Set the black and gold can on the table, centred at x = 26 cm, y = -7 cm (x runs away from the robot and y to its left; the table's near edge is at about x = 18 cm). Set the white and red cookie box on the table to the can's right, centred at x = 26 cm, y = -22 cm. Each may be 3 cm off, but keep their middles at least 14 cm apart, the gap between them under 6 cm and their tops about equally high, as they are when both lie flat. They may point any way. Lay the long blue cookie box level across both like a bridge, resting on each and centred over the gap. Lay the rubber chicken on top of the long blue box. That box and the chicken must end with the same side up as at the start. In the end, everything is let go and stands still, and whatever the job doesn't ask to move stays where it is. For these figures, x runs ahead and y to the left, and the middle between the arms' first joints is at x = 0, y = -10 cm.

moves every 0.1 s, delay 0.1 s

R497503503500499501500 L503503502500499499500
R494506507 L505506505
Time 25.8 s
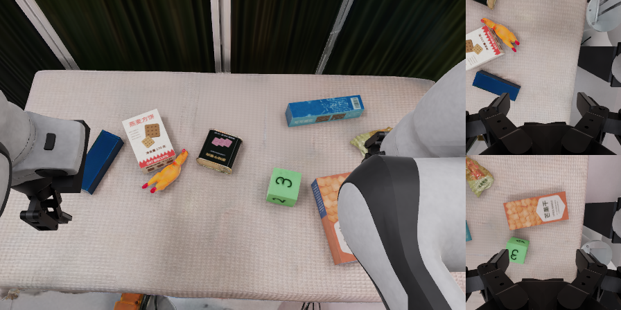C567 R561640292501600501502501400085e564556174 L437639291500600500504500400085e440554174

R487513515500497504500 L512513511500497496500
R480521523499495506500 L519521517500495494500
R469533534498492509493 L529533525499493491493
R462543543496490511493 L536542531499491490493
R455551553494488513489 L543551537498489488489
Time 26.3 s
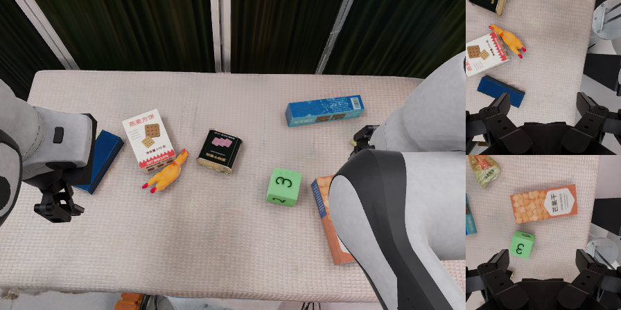C567 R555645299495600504506504400078e565553183 L443644297506600503508502400078e439552180

R451556561493487514495 L547556541498488487500
R448558567493486514491 L549559543499487486491
R448560570493486514495 L549559545499487486495
R448561570493486514491 L549558546499486486492
R449561570493486514495 L548556548500487486500
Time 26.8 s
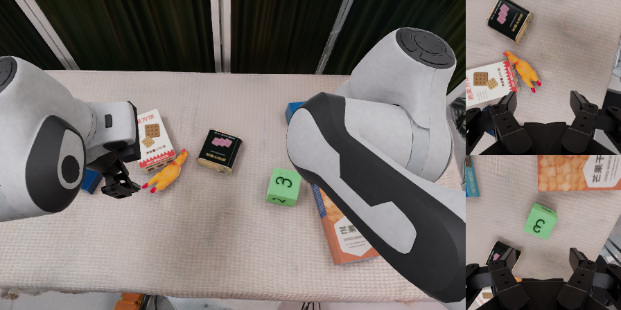C567 R536663318477597496522501402069e563549215 L459664312523597507523501403068e439548204

R450560569493487513491 L547556549501488487492
R451560568494487513495 L546557549502489487495
R455557562494488512492 L541555544502490489493
R457555554494489511500 L536553540501491490500
R464546543494491509495 L528546533501493493500
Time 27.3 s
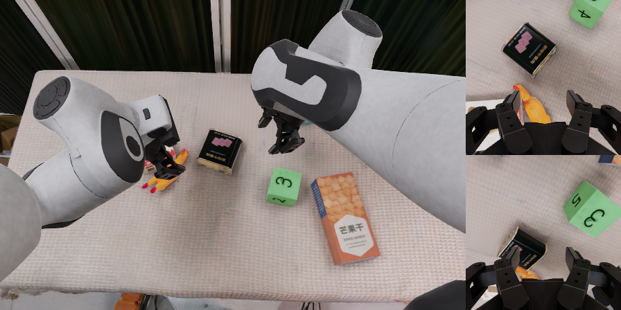C567 R521682340465593486536499407056e556557248 L475682327538592514537499407057e444550229

R470539534495493508500 L523539528501495494500
R480528523496495507500 L515529520502496496500
R487520515497496506500 L510521514502498497500
R493511509498497505500 L506513509
R495505505499498504500 L503507506
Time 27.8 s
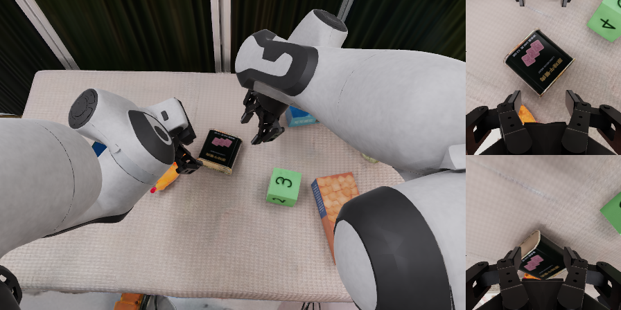C567 R514693348462591481541498409055e552567263 L481693333542589517541498409057e447556243

R495502502499499504500 L502503505
R495502501499499504500 L501503504
R495502500499499504500 L501503503
R496502500499499503500 L501504502
R497503500499499503500 L500504501
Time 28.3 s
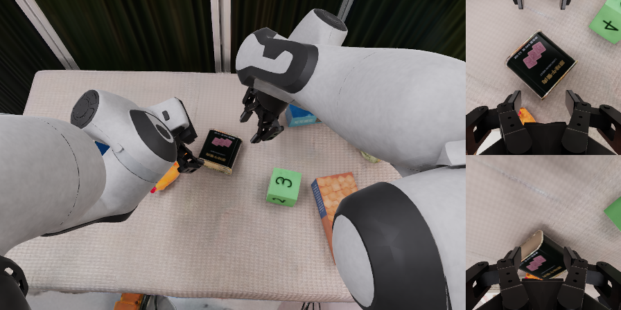C567 R513693349461590481541498409055e552568264 L482693334542589518541498409057e448556244

R498503501 L500503501
R499503501
R499503501
R499502501
hold
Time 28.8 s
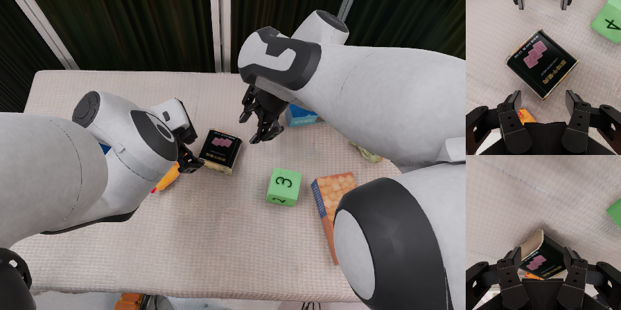C567 R513694349459589480542499409055e553569265 L482694334542589518542498409057e448557245

hold
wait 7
R499500498 L500501499
R498502497 L500502499
R497510497 L500510499
R497518497 L500518499
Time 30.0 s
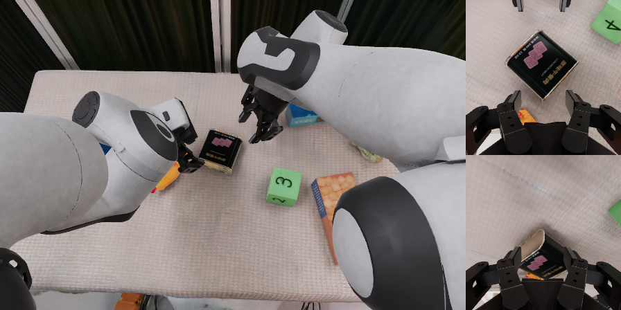C567 R512694349459589480542499409055e552570266 L482694334543589518542498409057e448557246

R498527497 L500527499
R498535498 L500534500
R499536500 L501535503
R498535501 L502533505
R498527502 L502526507
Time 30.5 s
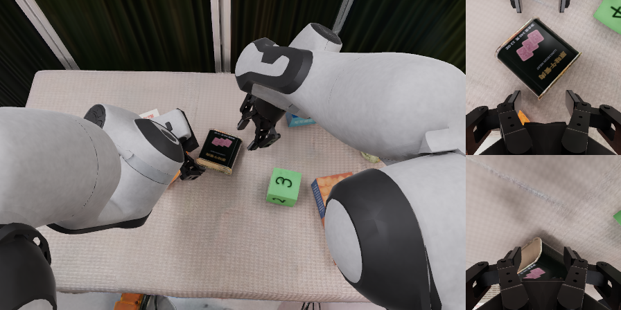C567 R512704347459588478542497409055e552573268 L482704332542589518542498409057e449560251

R498520504 L502520507
R498513505 L501513507
R498508506 L501509506
R498506506 L500505505
R499504506 L500503504
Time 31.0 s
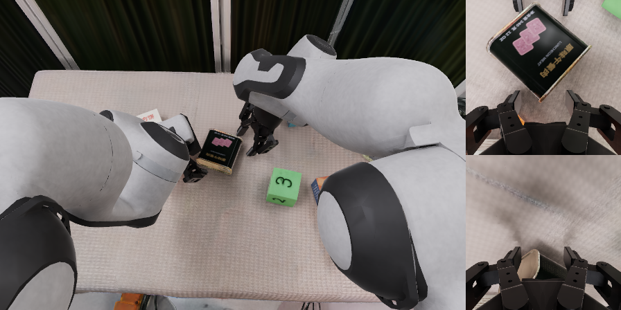C567 R512708346459588478542497409055e551576271 L483709333542589517542498409057e449564256

R499504506 L500502504
R499505506 L500502503
R499505506 L500502503
R499504504 L499503503
R499503503 L499503502
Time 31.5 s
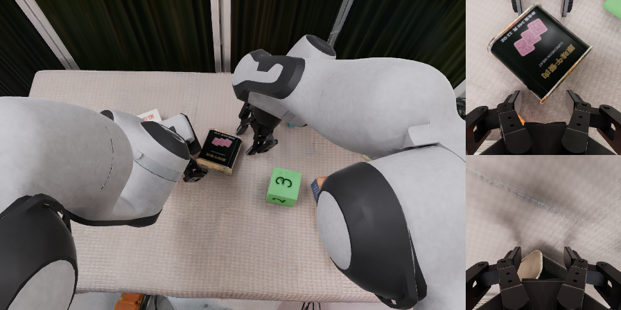C567 R511709347459589479542498409055e551576271 L483709334542589518542498409057e449564256

R500502502 L500502501
hold
hold
hold
hold
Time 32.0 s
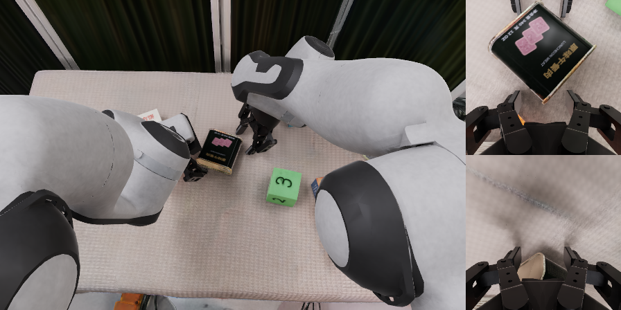C567 R511709348459589480542499409055e551576271 L483709334542589518542498409057e449565257

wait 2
R499499498 L500499500
R497499498 L501499500
R494500496 L502500501
R491500495 L503500502
R489500493 L506500503
R487501492 L508501503
R486501491 L510501504
R486502489 L512502505
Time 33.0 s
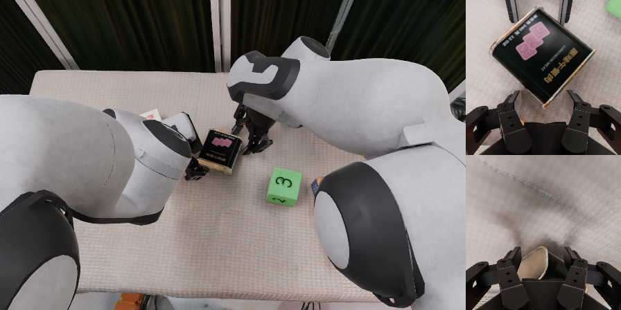C567 R507709347458588480543500410055e550576271 L484709335543589518541499409057e450565257

R487502488 L514503506
R484501487 L518503506
R483500487 L520502505
R482499487 L522502504
R482496487 L523500503
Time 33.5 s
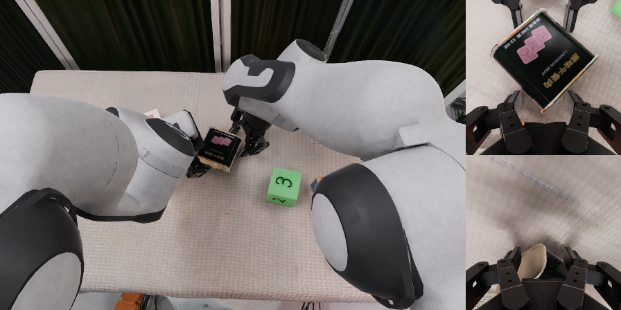C567 R506710347458589480543500410055e550576271 L484709337541589520542500409057e450565258

R482494487 L523498503
R482488487 L523492503
R482482487 L523486502
R483470486 L522474502
R483458486 L521463501
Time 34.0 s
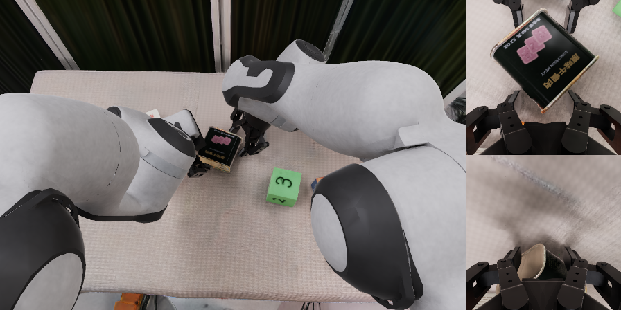C567 R506710347458589481543501410055e550575270 L484709337540589519543500410057e450565257

R484450486497501498500 L521453500
R486446483496501498500 L521448496498502498500
R487456479495500498500 L520456491497502497500
R489469477495499498500 L519467488497502497500
R490487476495499497500 L517483485497502498500
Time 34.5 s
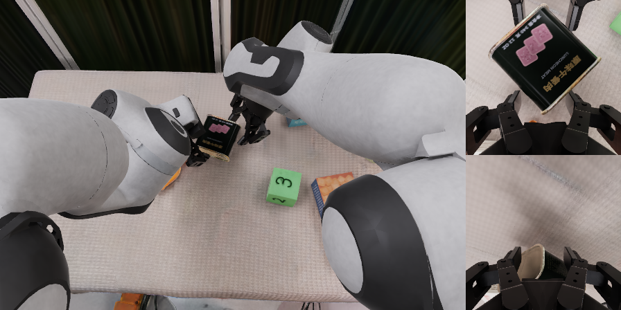C567 R506697350457589484542504409055e551571267 L484698340540589521544501410057e450561252

R492500477495500497500 L515495485497502498500
R493505479495500497500 L514500486497502498500
R494506482495500497500 L513501488497502498500
R493503485496500497500 L513499492498502498500
R493501488497500497500 L513498494
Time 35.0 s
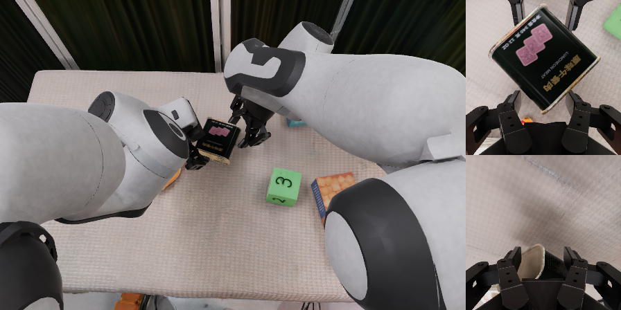C567 R506698347457589482542501409055e551570266 L484699338540590519544500410057e450560251

R493499489497500497500 L513496495
R493498489497500497500 L513495496
R493497490497500497500 L513495496
R493497490497500497500 L513495496
R493497490497500497500 L513495496
R493497490 L512495497
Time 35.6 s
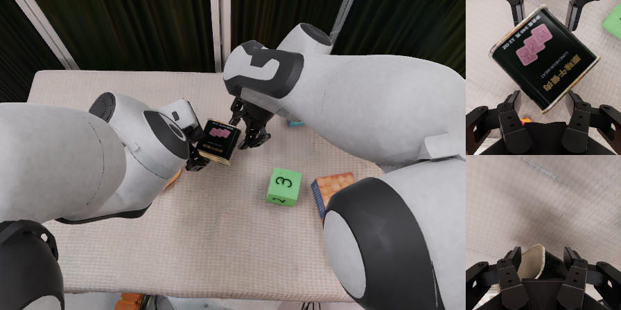C567 R506699347459589481542500409055e551571266 L484699337540590518543499410057e450560251

R493497491 L512494497
R493496491 L512494497
R493496491 L512494497
R493496491 L512494497
R493496491 L512494497
R492496491 L513494498
R492496491 L513494498
R490495488 L514492497
R489493486 L515491496
R487492477498502499500 L515490488499504498500
R486490468497504499500 L516488481499506498500
R484488452497507498500 L515486468498509497500
R482486440496510499500 L514483457497512497500
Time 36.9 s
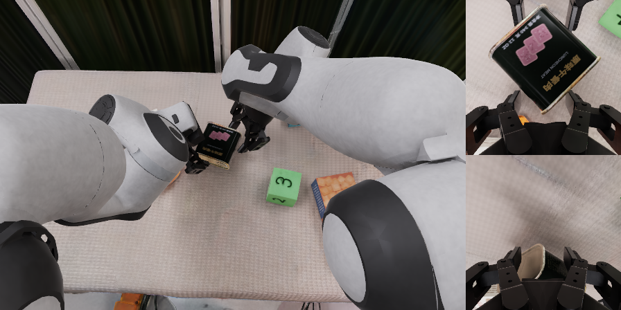C567 R506700343460589480540498408055e551569263 L484701334541590516541498409057e449559249

R479484425496513500500 L511481443497515497500
R477483413495515501500 L509480432496517496500
R476483405495517501500 L509480424496519496500
R476483401495518500500 L509480419495520496500
R476484401495518500500 L510480418495520496500
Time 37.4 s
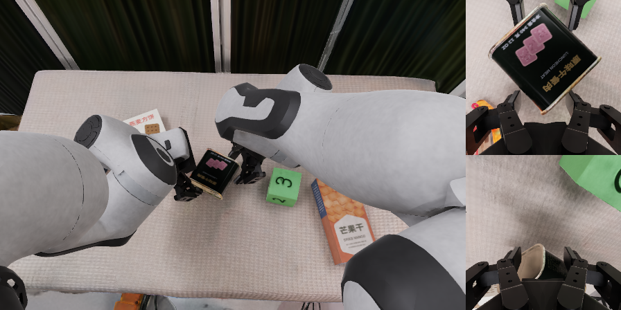C567 R504700318459589482524492403055e551560251 L481701313543590505526493404057e447555241

R476484402495518500500 L510480418494520496500
R477486411495517501500 L511482424494519496500
R478488419496516501500 L511484430495518496500
R480491434497513502500 L512488442496515497500
R481494445497510502500 L512491451496513497500
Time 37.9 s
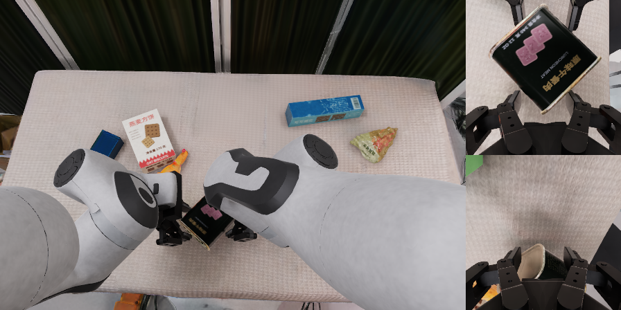C567 R502700288457589486503486401055e551552235 L478701288544589491506487401057e445550229

R483498461498507502500 L512495464496510498500
R484500474499505503500 L511498475497507498500
R485502486500502503500 L511501485498505498500
R487504494501501503500 L511504491498503498500
R488507498501500503500 L511506494498502498500
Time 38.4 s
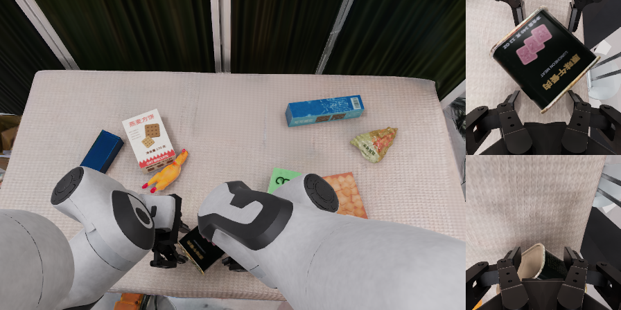C567 R502703278456589487496484401055e550551230 L478703279544589487498486401057e445550227

R489510499 L510510495498502498500
R490512500 L509512496
R491512502 L508513497
R492511504 L505512499
R494510505 L503511500
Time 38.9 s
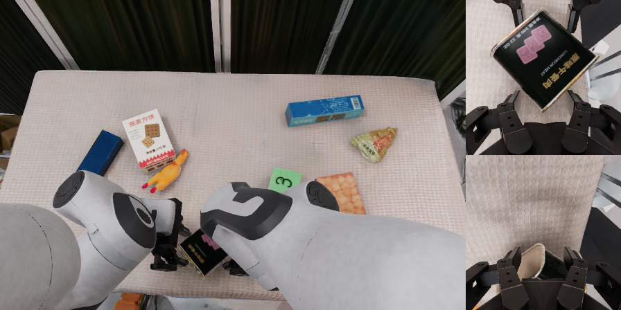C567 R502706276455588487495483402055e549552233 L478706278545588485497485401057e446550230

R497507505501498502507 L500509500499500500505
R500505505502499502507 L497507500499500500505
R504503504502499502514 L494505500500500500512
R508502503501500501507 L490504498500500500507
R511502501501500501514 L488504497499499500513
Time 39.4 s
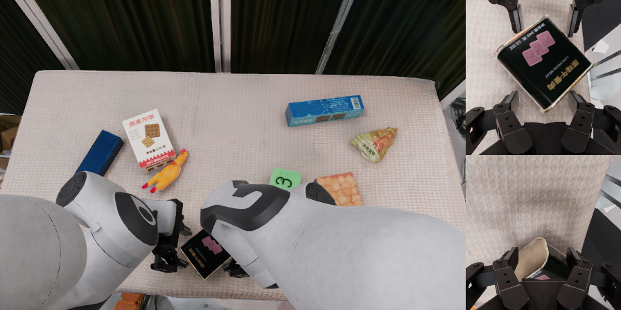C567 R502707276455588487497484401068e548552235 L478707278545588485496485401070e446551232

R513502500501500501508 L486504496499499501506
R514502500501500501510 L485504496499499501509
R514502499 L486504495
R512501499 L487504494
R511501499 L487504494
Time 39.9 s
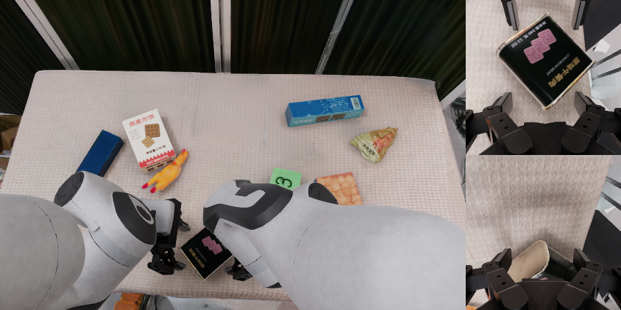C567 R503708276455588487496484401079e548552235 L477707279545588486496486401079e446551232

R509501499 L488504494
R509500499 L488504494
R509500500 L488504494
R508500500 L489504494
R505499500 L492503496
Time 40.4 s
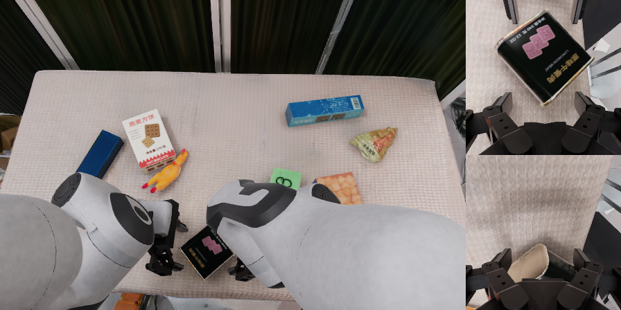C567 R505708276455588487497484401079e548552235 L475707278545588485497485401079e446551232

R502499500 L496501498
R499498499
R498498499
R499498499
R499498500
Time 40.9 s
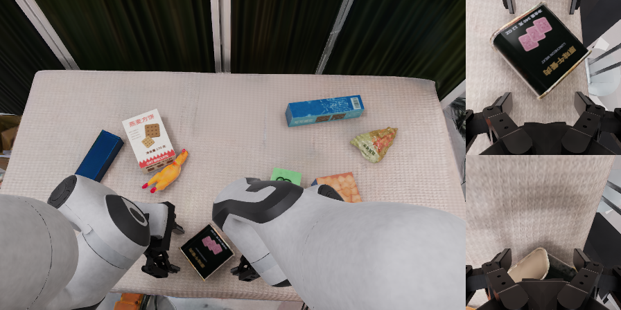C567 R506708276454588487497484401079e549552235 L474708277545588485497485401079e445551232

R499498500
R499498500
R499498500
hold
hold
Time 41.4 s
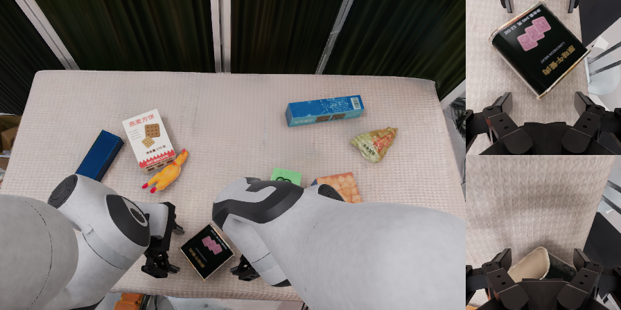C567 R506708277454588488497485401079e549552235 L474708277545588485496485401079e445551232

hold
R500500498
hold
hold
hold
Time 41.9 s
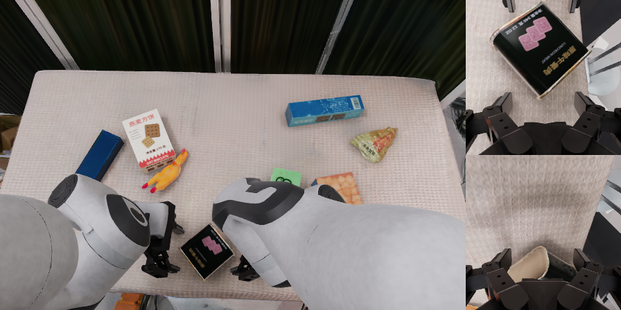C567 R506708276454588488497485401079e549552235 L474708277545588485497485401079e445551232

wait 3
R501497500 L499497500
R503494501 L497494501
R507486503 L493486503
R511479504 L489478505
R511472511499498499500 L483469511501498499500
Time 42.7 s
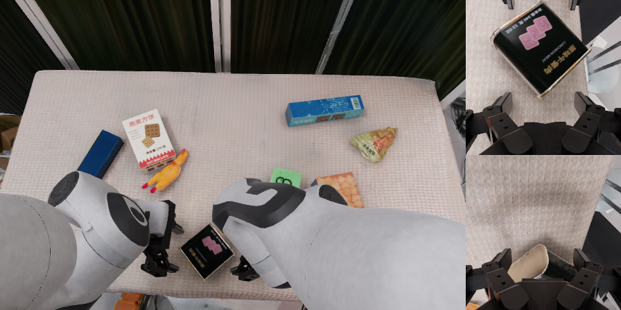C567 R506706277454588488497485401079e550551232 L473707277543588483496483402079e444551230

R511467518 L479462516502496499500
R505466530500496500500 L474460524503494500490
R501468539500494500500 L471461529503493501490
R489476552500492499495 L470468537503491502481
R479483564500490499495 L469474543502489502489
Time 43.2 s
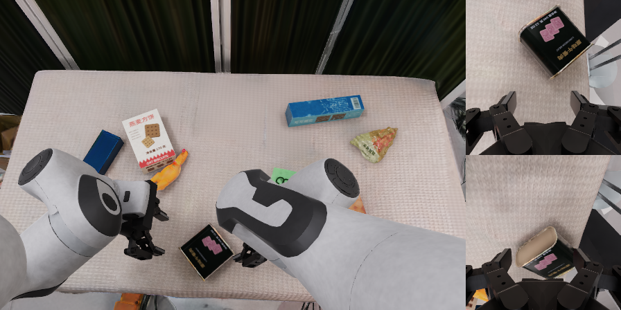C567 R506693285455588486504486401079e554549226 L463696287542590487502484401068e440549223

R468492575500489499493 L469482549502488503479
R462502582499487498500 L469488553501487504488
R459512587498487498495 L469494555501487504478
R458519590497486498500 L469499557500487505488
R458522592497486498494 L468502559499487505478
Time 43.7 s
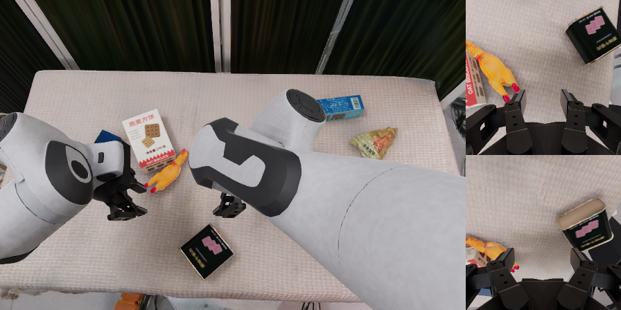C567 R491684309457589483520491402069e551553237 L451689305539592496520488403035e438549225

R458522593498486498500 L467504561499487505487
R459522592498487498494 L468505561499487505478
R460522590499487497500 L469507559499488505489
R466525581499489497500 L473509553499489505484
R471528574499490497500 L476512547499490504493
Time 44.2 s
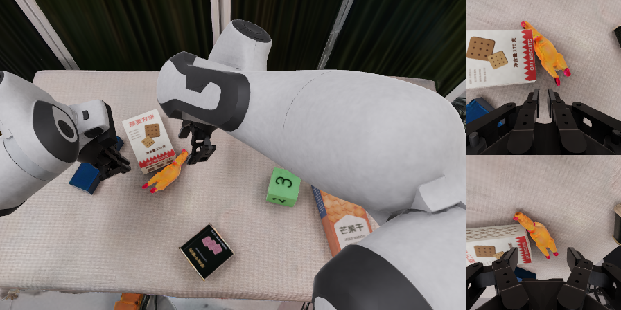C567 R474684336460588475537491408063e544567259 L439688326532595501537489408011e436553237

R479531561499492496500 L482513538500493503490
R486532552500494496500 L485514531500494502500
R494531539500496496500 L490513521500496502500
R501530529500498496500 L494512514
R506526521500499495500 L497509509
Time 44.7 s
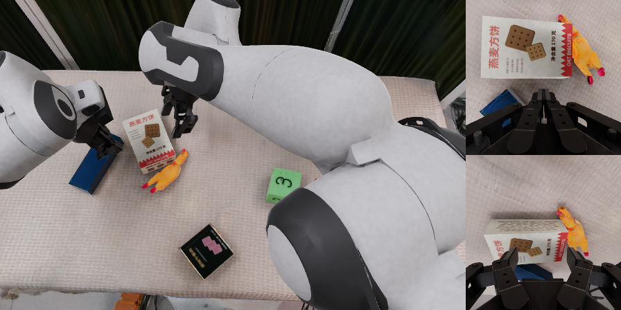C567 R465688350461588472544492411063e539579270 L434692335530595502544488411002e435556245

R510522517500500495500 L499505506
R511519514500500495500 L499503505
R511518513500500495500 L499502505
R512518513500500495500 L499501505
R512518513500500495500 L500502505
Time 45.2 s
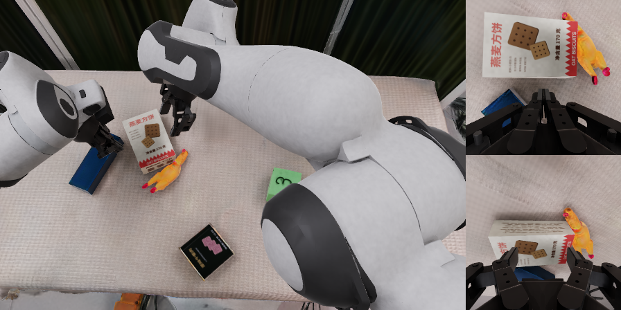C567 R465689351462588472545491411063e538583272 L434693336530596502544488411002e435557247

R509517512499500496500 L500502504
R505513509 L501502503
R500507506 L501502502
R498502503 L502501501
R498497500
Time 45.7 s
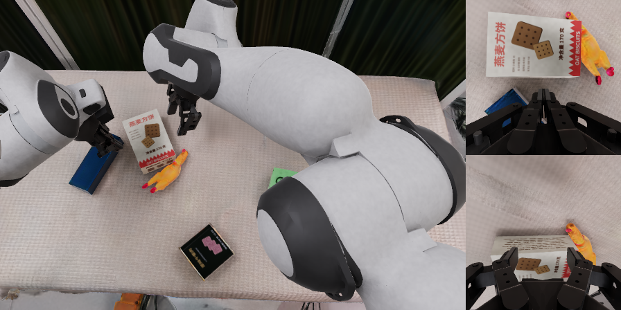C567 R467695354465589471544489411063e537586275 L433693337529596503544489411002e435558248

R499495499
R501495498
R502497497
R502498497
R502498497
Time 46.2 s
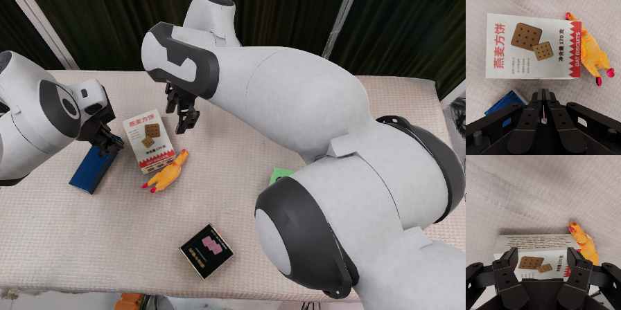C567 R466694355465589472545489411063e537587275 L434694337529596503544489411002e435558248

R502498497
R502498497
R502498497
R502498497
R502499497
R502499497
R502500498
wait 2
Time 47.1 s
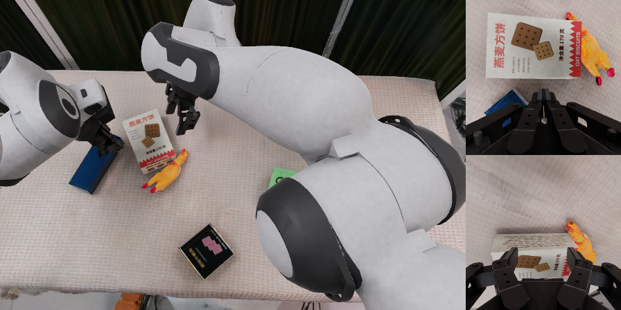C567 R467693353466589471545488411063e537586274 L434694337529596503544489411002e435558248

R500501502
R500501502
R500501502
R499501502
R499501502
R499501502
R498504499501502501500 L500502500500502500499
R499507497501504501500 L499506500500504500499
R498516496501504501500 L499515501500504500499
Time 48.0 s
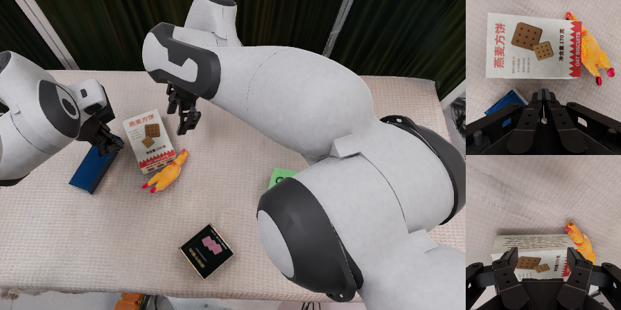C567 R468694354465590472544489411063e537586274 L434694337529596503544489411002e435558248

R497522495500503501500 L499524501500504500499
R496528495 L499534501500503500499
R494532497 L500541503
R492532500 L501539504
R491530502 L501534505
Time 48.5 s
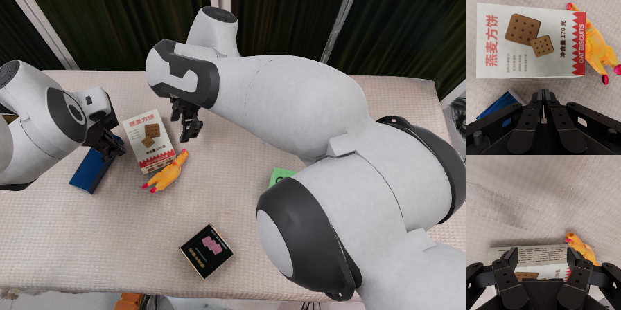C567 R469702352466590474542489410063e537587275 L434702336529596502542489410002e435560252

R491523503 L501524506
R491516504 L500516507
R491509505 L499509506
R491505506 L499505505
R491504506 L499504505
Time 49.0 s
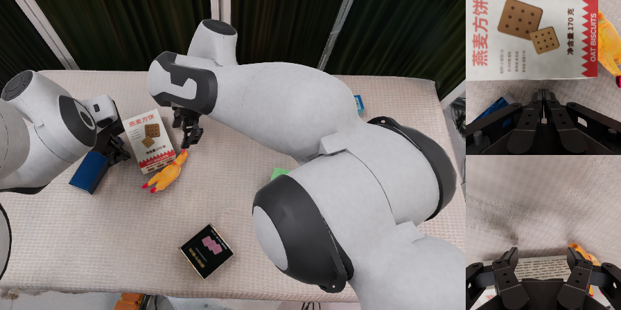C567 R469707351466590473541488409063e536589276 L434707336529596501542488410002e435564257

R491504506 L499505504
R492504506 L499505504
R493505505 L499505503
R495504503 L499505502
R497503501 L500503502
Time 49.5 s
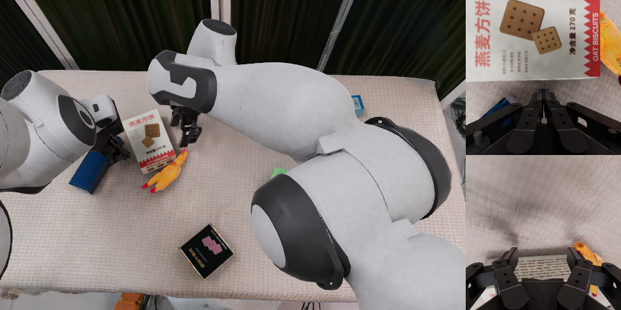C567 R467708352464590474541490410063e536591277 L434708337529596502541489410002e434564257

hold
R499498499
R500497499
R500497499
R501498498
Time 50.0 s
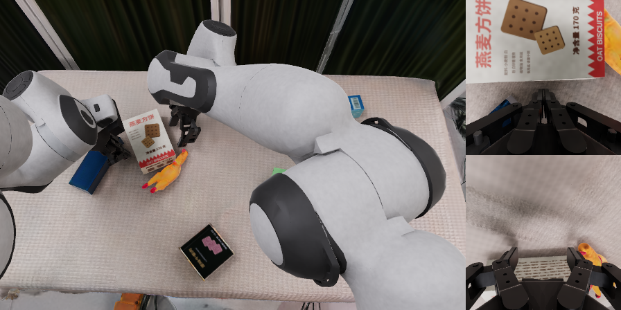C567 R466709353464589474541490410063e536592278 L434708338529596502541489409002e434565258

R502498498
R502498498
R502498498
R502498498
R502498498
R501498498 L501499499
R500498497 L502499500
R497498496 L505499501
R494498494 L508499502
R491499493 L511499504
R489499492 L514499506
R488499492 L515499507
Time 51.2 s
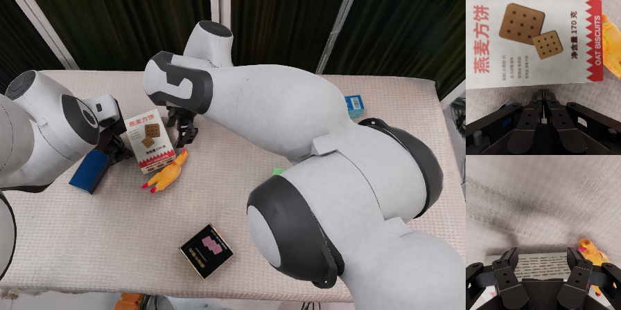C567 R464709352464589473543490410063e535592277 L436708338530596502540489409002e435565258

R488499493 L515500508
R488499494 L515500508
R486499493 L516500509
R486497492 L516499509
R485496492 L516497509
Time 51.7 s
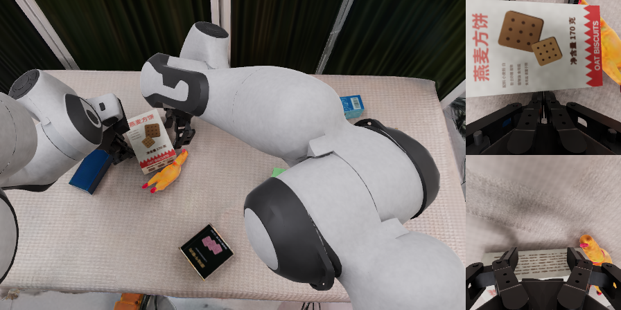C567 R463709351464589474542490410063e534592277 L437708338530595502540489409002e435565258

R486490491 L516491509
R486485491 L516486509
R486475491 L515475509
R487467490 L515465508
R488463488 L515458505
